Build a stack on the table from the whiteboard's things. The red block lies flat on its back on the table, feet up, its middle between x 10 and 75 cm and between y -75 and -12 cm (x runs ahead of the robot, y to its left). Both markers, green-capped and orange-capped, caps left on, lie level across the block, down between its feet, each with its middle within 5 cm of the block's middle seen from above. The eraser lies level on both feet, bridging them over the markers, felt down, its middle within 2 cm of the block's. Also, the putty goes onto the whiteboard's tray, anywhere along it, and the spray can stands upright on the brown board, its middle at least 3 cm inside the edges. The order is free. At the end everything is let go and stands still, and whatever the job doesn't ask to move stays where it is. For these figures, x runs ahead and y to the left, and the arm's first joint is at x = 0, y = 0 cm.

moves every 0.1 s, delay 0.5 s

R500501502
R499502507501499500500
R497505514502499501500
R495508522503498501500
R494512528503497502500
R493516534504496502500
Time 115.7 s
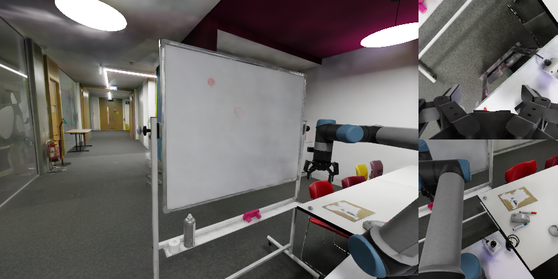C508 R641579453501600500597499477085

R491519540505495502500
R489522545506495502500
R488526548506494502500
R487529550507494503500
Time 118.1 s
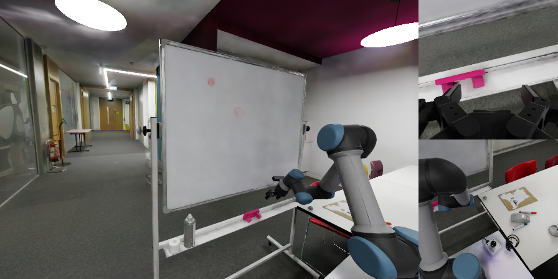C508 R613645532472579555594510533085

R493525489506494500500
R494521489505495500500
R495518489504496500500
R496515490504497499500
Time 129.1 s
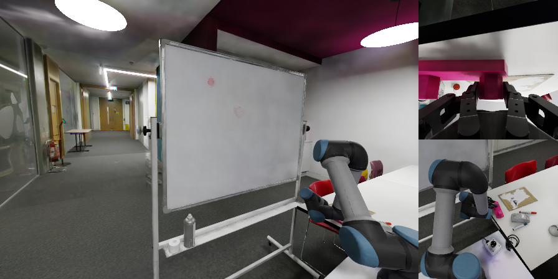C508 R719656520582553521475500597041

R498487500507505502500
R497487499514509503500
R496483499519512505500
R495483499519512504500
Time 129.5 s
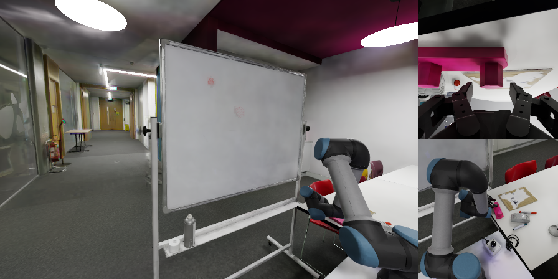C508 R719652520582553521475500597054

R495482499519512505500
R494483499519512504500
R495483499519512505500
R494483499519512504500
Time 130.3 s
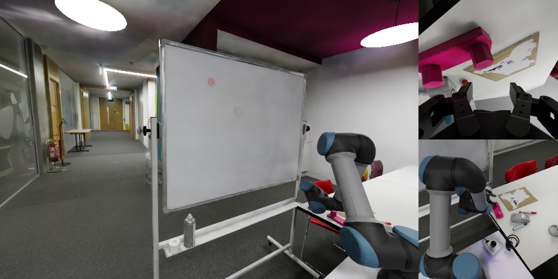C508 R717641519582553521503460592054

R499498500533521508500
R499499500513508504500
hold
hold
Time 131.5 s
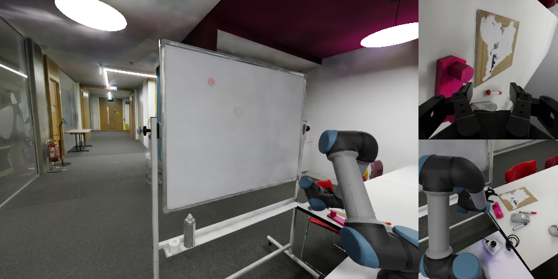C508 R716639519582553521546417532054

R550507480507519518500
R560509469510525523500
R563509457511531526500
R560508446514536529500
R552504438515541530500
R541500434516545530500
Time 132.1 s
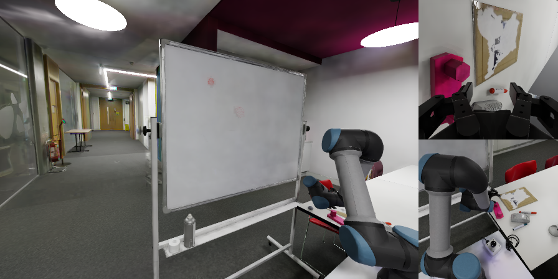C508 R726641516577563514560423521054

R530496434515547529500
R519492439514546527500
R510489447513543523500
R504488457511537519500
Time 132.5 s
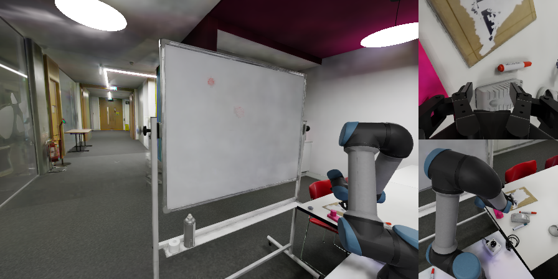C508 R749644495547588496584454472054

R501489468508529515500
R500492481505518510500
R500497492502508504500
R501500498
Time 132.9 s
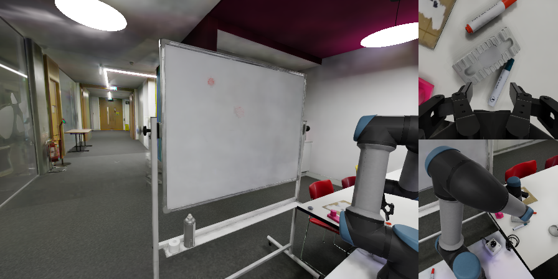C508 R756641476515599494567486427054

hold
hold
hold
R501508500
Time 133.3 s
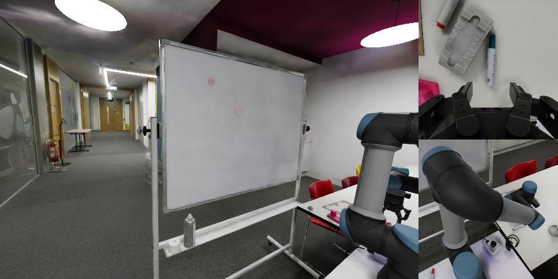C508 R756638468500600500546500411054

R503527501
R503550501
R501564500500501500500
R498561499
R497544498
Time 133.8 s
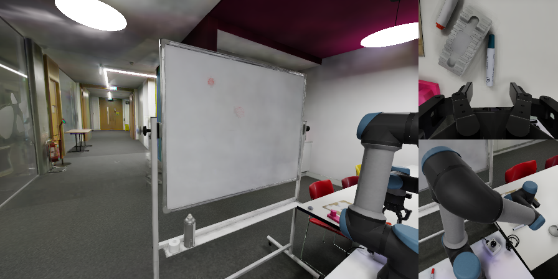C508 R756639468500600500546500411054

R498521498
R499506499
hold
hold
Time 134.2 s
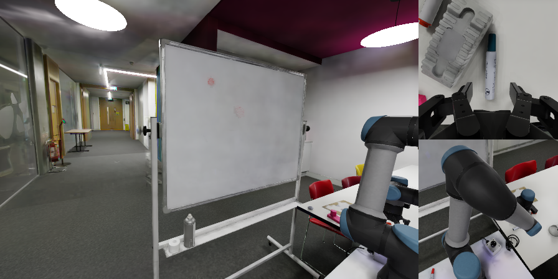C508 R757658468501600500545500411054

hold
R500501500500501500460
R500500500500501500460
R500500500500500500460
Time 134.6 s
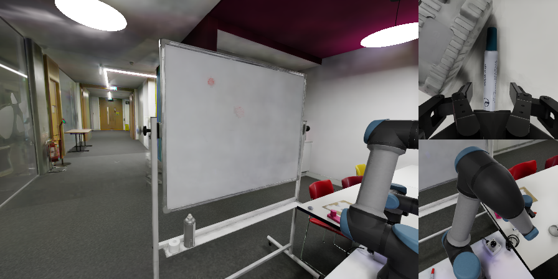C508 R756663468500600500545500411054

R500500500500500500464
R500499500500500500479
R499497500500500500486
R500492500500500500486
R500486500500500500486
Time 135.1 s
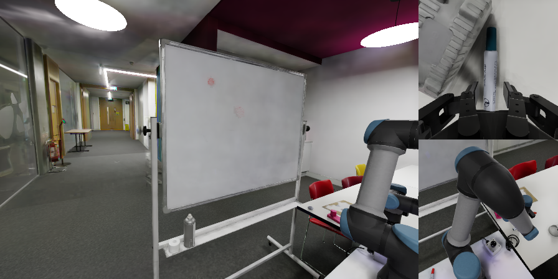C508 R756664468500600500545500410018

R501483500
R501482501
R501483501
R501482501
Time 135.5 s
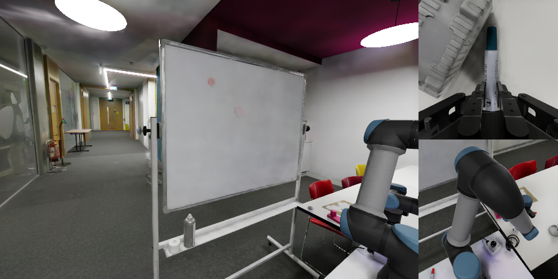C508 R756663468500600500545500411014

R501482501
R502481501
R502481501
R502482501
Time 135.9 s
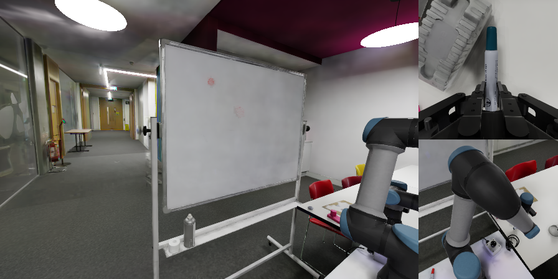C508 R756657467500600500545500411014

R501482501500509500490
R501483501500517500490
R501488501500515499490
R502494501501506499490
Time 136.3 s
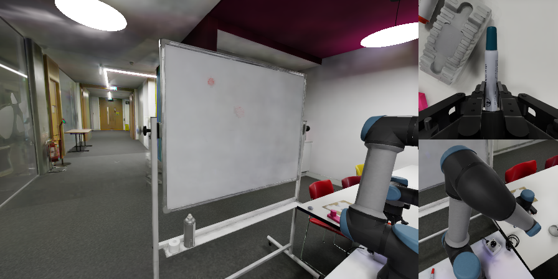C508 R756651467500600500545500411014

R501498501
R501498501
R500498501
R500498501
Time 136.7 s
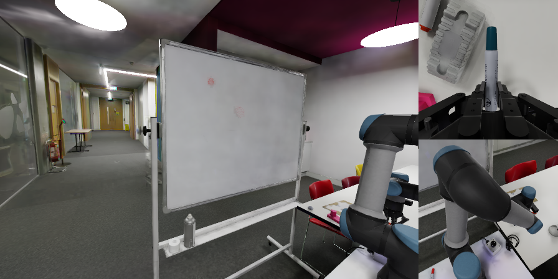C508 R756646467499600499531500405014

hold
hold
hold
hold
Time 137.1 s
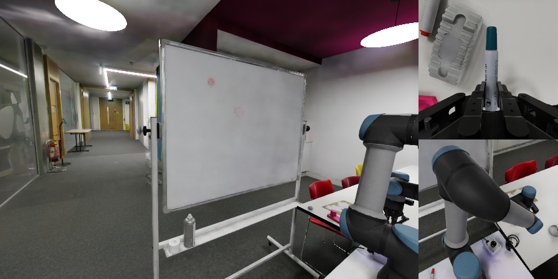C508 R756646468500600500531500405014

R496500506
R484500521
R467502541500502500490
R449504556
R435505563499503500490
R427505562499503500490
R427506554500503500490
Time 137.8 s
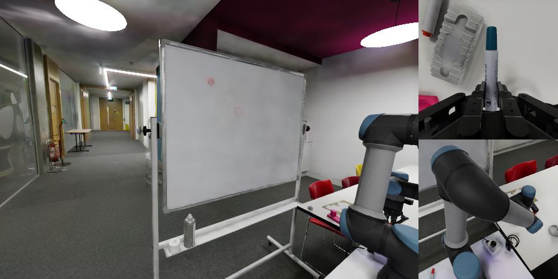C508 R754646470500600500531500405014

R437506540500502501490
R458505525
R481503511
R495502503
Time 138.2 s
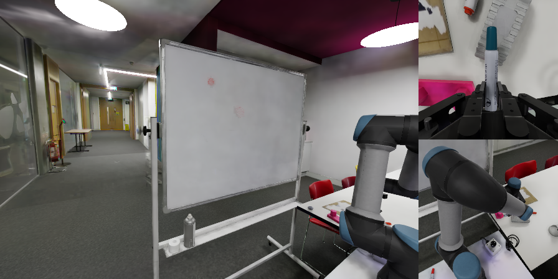C508 R732646491500600500528500404014

hold
hold
hold
hold
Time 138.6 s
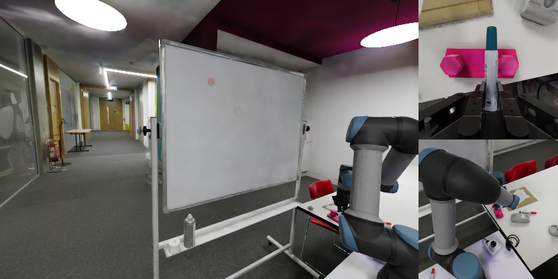C508 R715648502500600500526500403014

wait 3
R501512500
R501532500
R500541499
R500527499
R500509499
hold
hold
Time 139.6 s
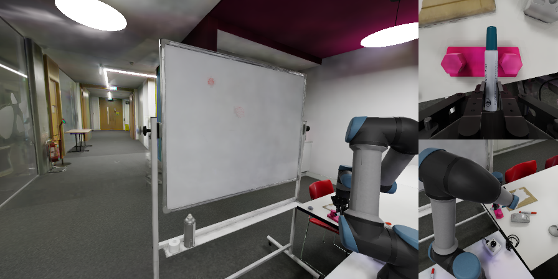C508 R715652503500600500526500403014

hold
R500500499500500500514
R500499499500500500512
R500493500500500500512
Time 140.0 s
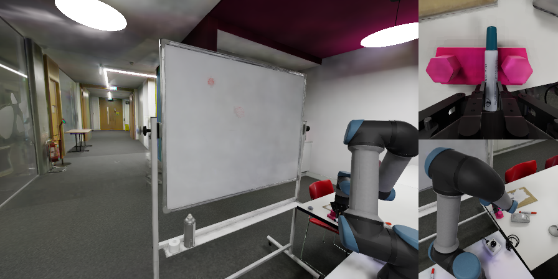C508 R715659502500600500526500403014

R500487500
R501483500
R501482500
R501485501
R501486501500500499508
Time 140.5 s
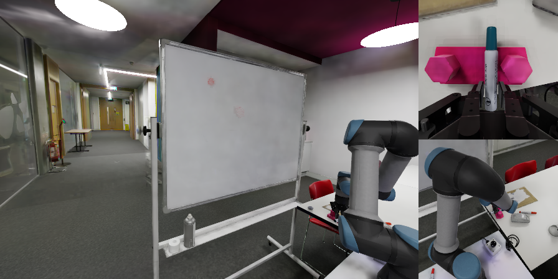C508 R715659502499600500526500403027

R501487502500500499508
R501489502501524499507
R500494502501547500500
R500497501501564500500
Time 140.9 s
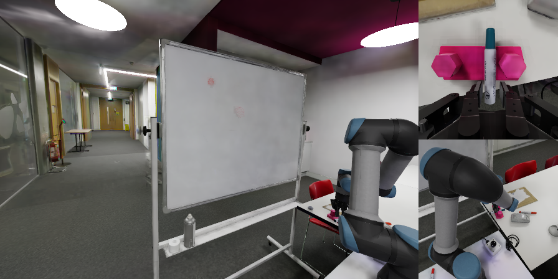C508 R715653502499600500526500403026

R501498501500563500500
R501498500500563499500
R501498500500564500500
R500498500500564500500
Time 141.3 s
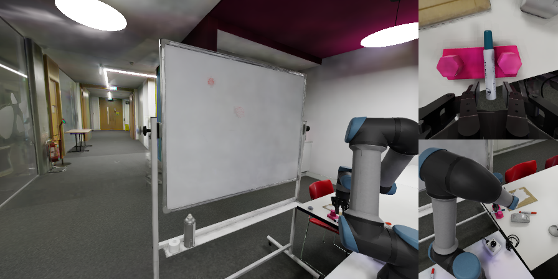C508 R715650502500600500500500400034

R500498501500564500500
R501498501500563499500
R501498501500563499500
R501498501500563500500
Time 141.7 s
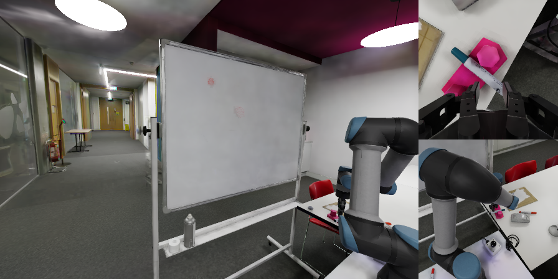C508 R715650502500600500427500431034

R500498500500563500500
R500498501500540500500
R500499501500517499500
hold
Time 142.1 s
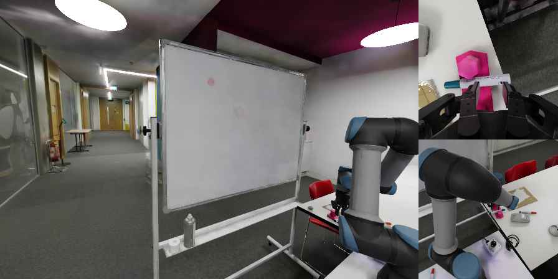C508 R715650502500600500400500506034

hold
hold
hold
R508498502500503500500
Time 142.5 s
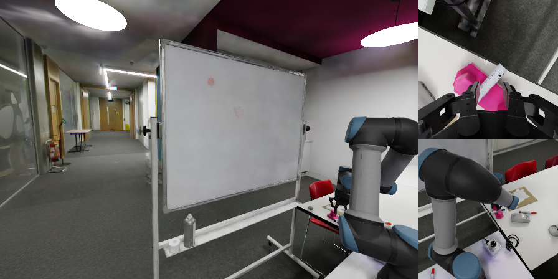C508 R715650502500600500418500558034

R529497508500512500500
R560495514500525500500
R588494516500536500500
R609493512500543500500
R619494503500547500500
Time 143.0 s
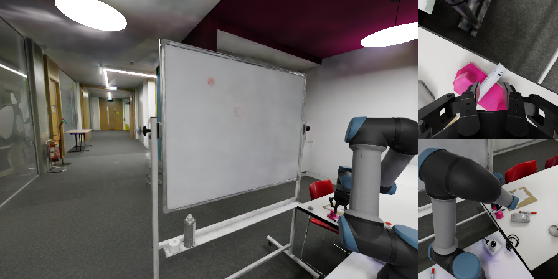C508 R717650503500600500420500560034

R619495493500547500500
R608497485500543500500
R588498483500534500500
R557499486500522501500
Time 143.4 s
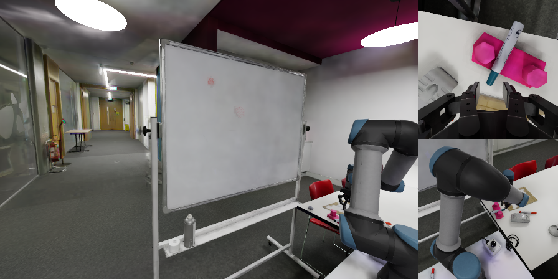C508 R743647508500600500447500585034

R526500492500510501500
R507501497
hold
hold
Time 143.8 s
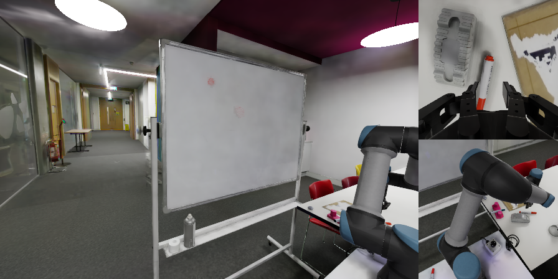C508 R783646505500600500499500600034

hold
hold
hold
hold
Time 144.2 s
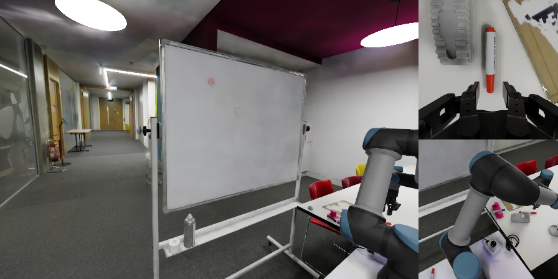C508 R790646503500600500508500600034

hold
R500519500
R500554500
R499567500500499500500
R498544499
R498513499
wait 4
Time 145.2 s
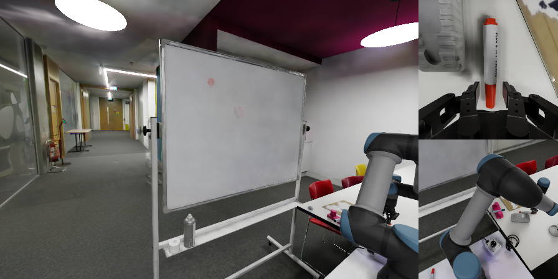C508 R790664503500600500507500600034

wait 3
R501499501500500500466
R501499501500500500466
R500498500500500500468
R500499500500500500483
R500493500500500500483
R500488501500500500483
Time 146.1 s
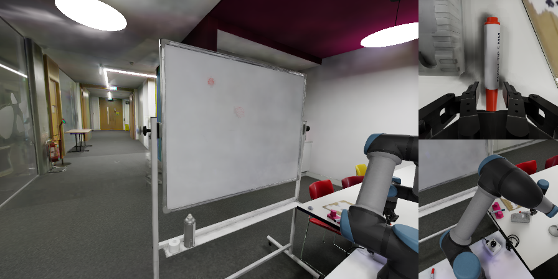C508 R790664503499600500507500600032

R500483500
R501484501
R501489501
R501495501
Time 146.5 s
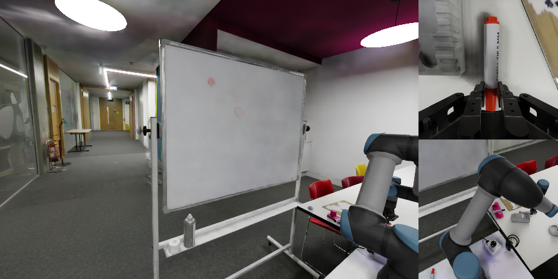C508 R789662503499600500507500600017

R501498501
hold
hold
hold
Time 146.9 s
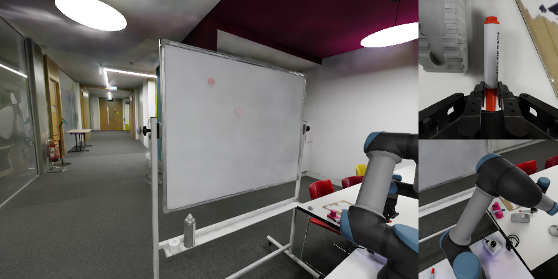C508 R789658503499600500507500600017

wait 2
R483494508500497499490
R438481524500490500490
R383466536500482500490
R348459534500477500490
R397473518500485500490
R412479506500487500490
R438487500500491500490
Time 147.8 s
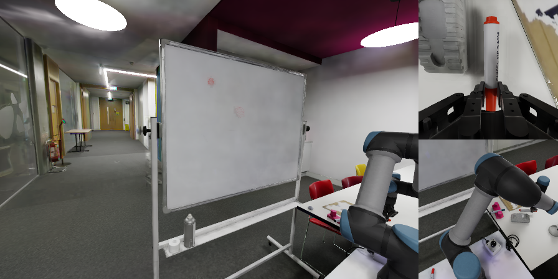C508 R782655506500600500503500600017

R448490500500492500490
R487498499
R500502499
hold
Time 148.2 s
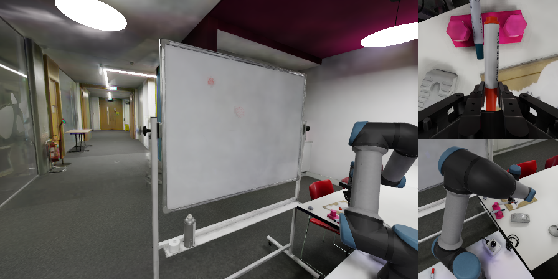C508 R741644514500600500481500598017

R500502499
hold
hold
hold
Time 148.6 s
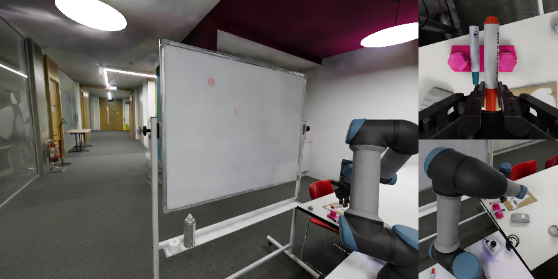C508 R728641514500600500474500597017

R501519500
R500552500
R499565499
R499543499
R500514499
R500501500
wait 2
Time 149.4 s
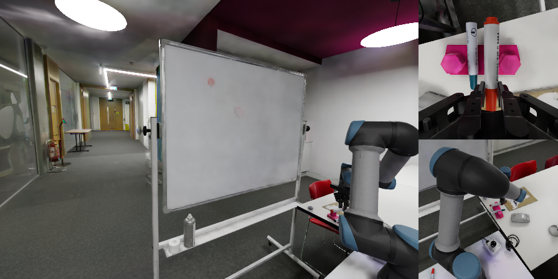C508 R729655514500600500474500597017

hold
R500500500500500500514
R500500500500500500510
R500494500500500500510
R500488500
R500482500
